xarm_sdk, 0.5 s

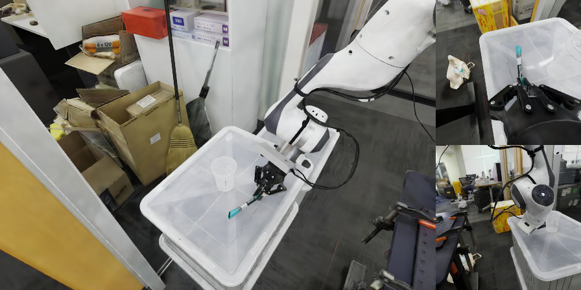R 564 -20 42, 21 64 -74, 94 -33 -3, 14. Camera 389 405 729, 45 -56 -70, -81 -58 -5
arm.set_servo_cartesian([563.9, -20.4, 42.2, -177.7, -42.4, 68.9])
arm.set_gripper_position(137)

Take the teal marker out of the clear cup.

arm.set_servo_cartesian([570.3, -23.7, 23.3, -179.9, -42.9, 69.3])
arm.set_gripper_position(0)
